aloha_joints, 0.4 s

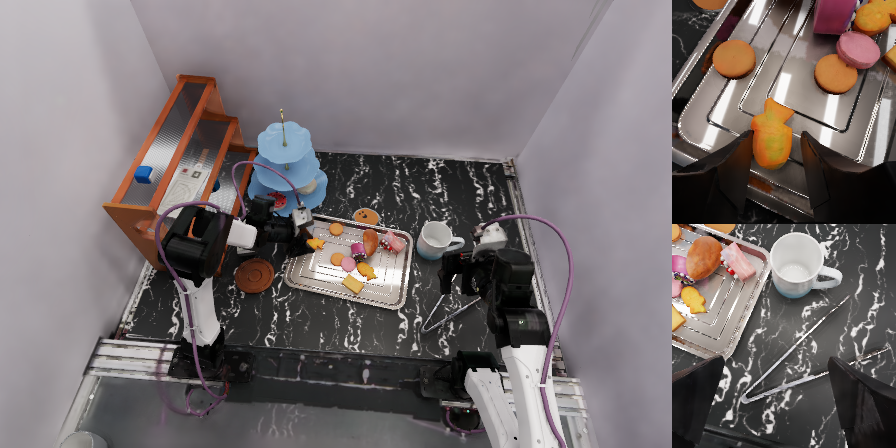R joints 3 33 41 -41 -9 -5, 215 -271 207, 82 19 -53, 22 -98 0, 91. L joints -12 111 48 18 51 37, 363 101 25, 26 -86 -44, -95 -30 1, 44. Camera -198 8 973, 56 2 -83, 7 -100 2
[-0.213, 1.943, 0.834, 0.315, 0.894, 0.653, 0.48, 0.051, 0.570, 0.711, -0.714, -0.154, -0.086, 0.99]

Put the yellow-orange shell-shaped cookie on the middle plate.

[-0.214, 1.943, 0.832, 0.316, 0.869, 0.647, 0.30, 0.051, 0.570, 0.711, -0.714, -0.154, -0.086, 1.00]
